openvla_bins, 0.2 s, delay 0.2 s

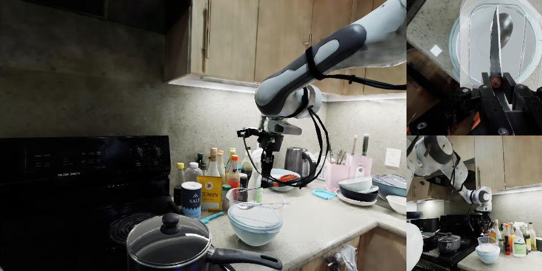R 203 157 656, -11 99 11, 33 -7 94, 21. Camera 432, 4 -99 -10

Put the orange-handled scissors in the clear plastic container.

128 128 128 128 128 128 0
